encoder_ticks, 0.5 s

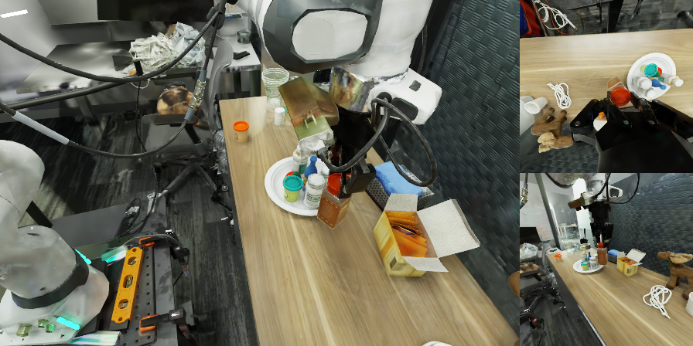R joints -9 1 2 -112 0 115 0, 563 -71 199, 3 1 -100, 14 99 1, 44. Camera 341 -361 549, 19 69 -69, 97 -26 0
1940,2055,2073,769,2051,3357,2050,44

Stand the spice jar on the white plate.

1978,2101,2105,884,2038,3270,2138,4
